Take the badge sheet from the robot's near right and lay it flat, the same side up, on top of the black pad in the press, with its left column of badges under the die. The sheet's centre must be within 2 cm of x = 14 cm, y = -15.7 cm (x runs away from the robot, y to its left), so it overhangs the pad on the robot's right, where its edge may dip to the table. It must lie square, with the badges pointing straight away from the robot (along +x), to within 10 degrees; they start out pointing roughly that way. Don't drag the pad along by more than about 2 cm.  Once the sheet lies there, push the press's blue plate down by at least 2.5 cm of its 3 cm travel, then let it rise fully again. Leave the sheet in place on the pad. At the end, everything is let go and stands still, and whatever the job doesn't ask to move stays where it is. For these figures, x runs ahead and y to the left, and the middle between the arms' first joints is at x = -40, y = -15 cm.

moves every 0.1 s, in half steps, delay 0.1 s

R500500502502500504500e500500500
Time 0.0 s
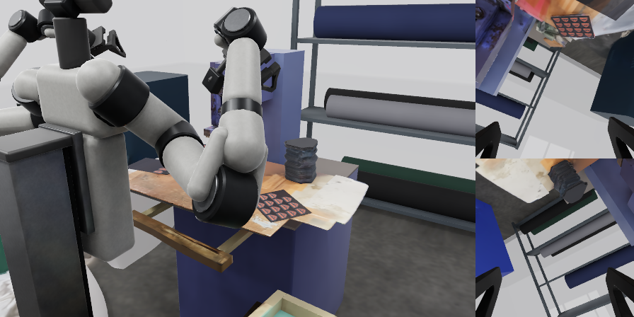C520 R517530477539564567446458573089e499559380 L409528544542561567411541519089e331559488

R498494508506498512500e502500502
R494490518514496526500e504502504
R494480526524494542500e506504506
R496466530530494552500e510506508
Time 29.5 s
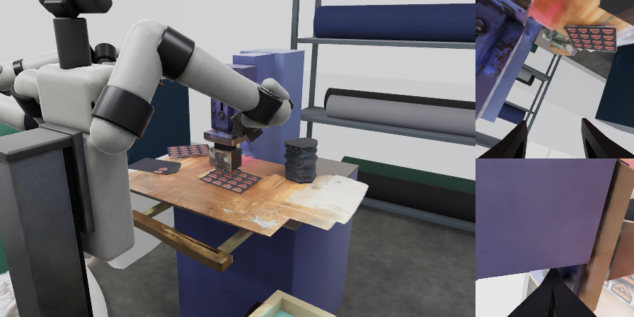C520 R497590568441550563555582485000e515541461 L439550559542560568411542518044e334545504

R498514494 L558548521498502500490
R500516494 L558542523500502500494
R500516494 L558542523500502500489
R500514494 L558544521500502500489e547456556
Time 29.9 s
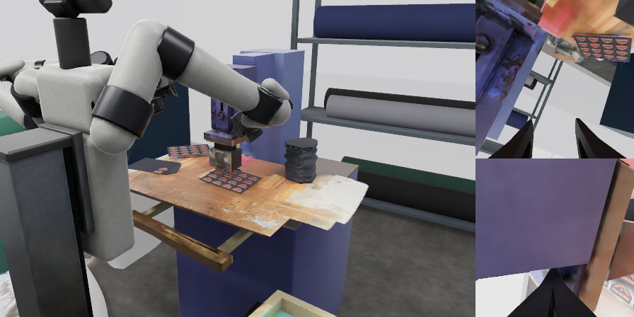C520 R497591568441551563555582485000e515541461 L450559563542561568411541518032e340540514

R502512494 L558544521500502500494e549450554
R502512494 L560528519504502500490
R500512494 L564522521506504500490
R500512496 L556542525500502502494
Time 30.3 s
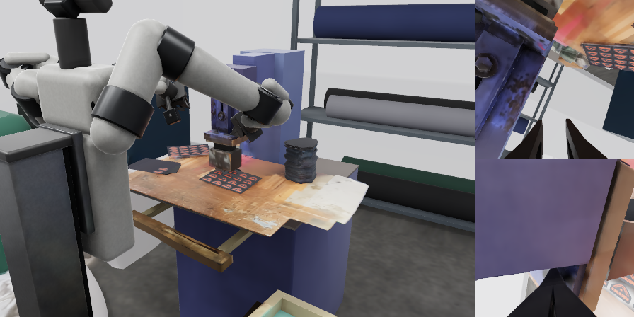C520 R497591568441551563555582485000e515541461 L461568568542561568411542518016e351532524

R498512496 L556550519498502500493e572460541
R500512494 L558550521500502500493e578454537
R502512494 L556538521
R500512494 L554532519
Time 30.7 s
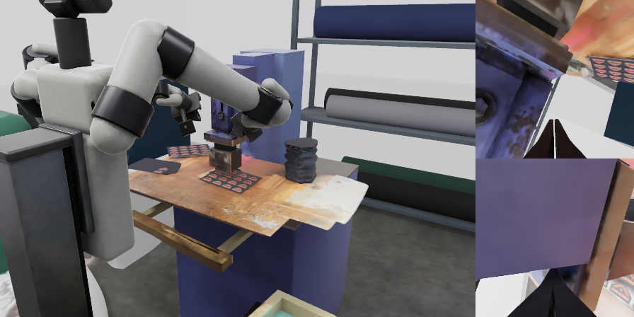C520 R497591568441551563555582485000e515541461 L471578573541562567410541518001e364526532

R500512496 L544550516e570484521
R498512496 L526548506498500502496e556478513
R500512496 L510528500
R502512494 L510502502
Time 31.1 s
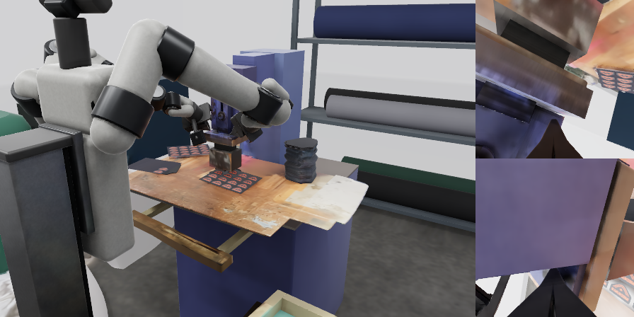C520 R497591568441551563555582485000e515541461 L478587575541562567410540518000e376523535

R502512494 L504510506e520480502
R500512494 L504514502e524476502
R498512496 L502514500
R498512496 L506510494
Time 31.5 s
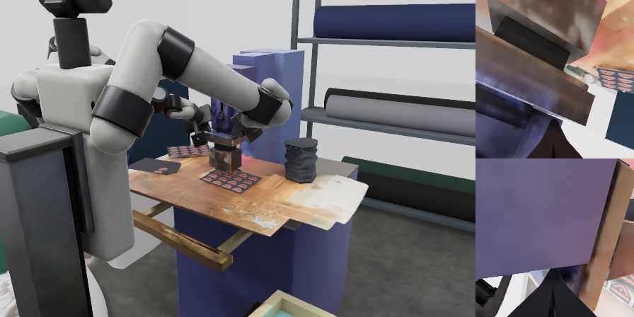C520 R497591568441551563555582485000e515541461 L478589577541561568410541517000e379521536

R498514494 L502514498
R502516494 L502516498e516490500
R500520494 L500522500e520488502
R498522494 L498524498
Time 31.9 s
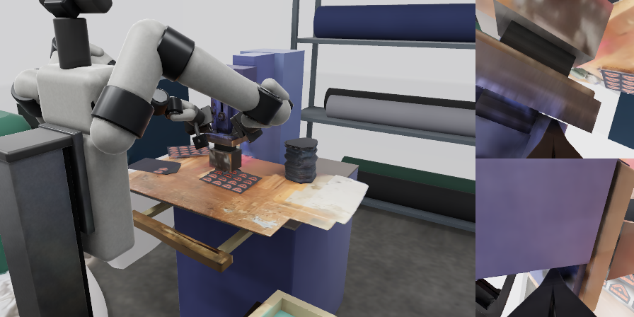C520 R496591568442551563556582485000e515541461 L479590577542560568411542518000e381520536

R500524494 L498524496
R500528492 L496528498
R500530492 L496530496
R500530492 L496532494
